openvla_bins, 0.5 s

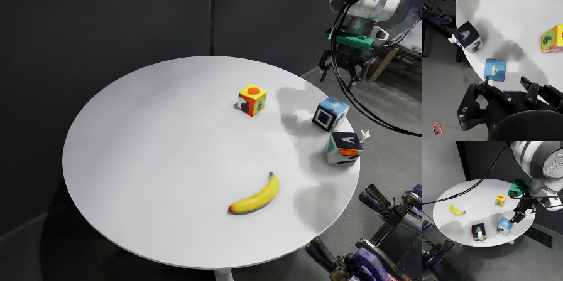R 414 -180 963, -19 86 48, -72 -45 53, 84. Camera 679, 1 -71 -70

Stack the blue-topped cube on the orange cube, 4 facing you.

128 137 132 124 129 130 255
